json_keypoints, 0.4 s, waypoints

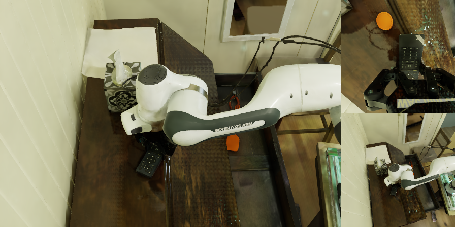R 716 56 404, 1 0 -100, -96 29 0, 53. Camera 579 642 1374, 10 -61 -79, -99 -15 0
{"arm": {"points": [715.2, 55.8, 523.7, 750.8, 45.7, 403.8, 680.8, 66.9, 403.5]}}

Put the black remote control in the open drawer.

{"arm": {"points": [715.0, 53.7, 550.6, 731.0, 48.4, 430.6, 698.8, 58.1, 430.6]}}
